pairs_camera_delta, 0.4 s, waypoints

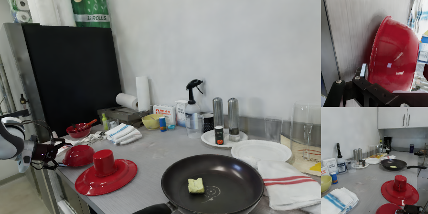R -445 237 942, 71 27 65, 26 -96 11, 84. Camera 441, -12 -97 -23

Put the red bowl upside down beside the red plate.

position x=-31 y=-39 z=-34 rotation rx=+0.6 ry=+1.4 rz=+0.5
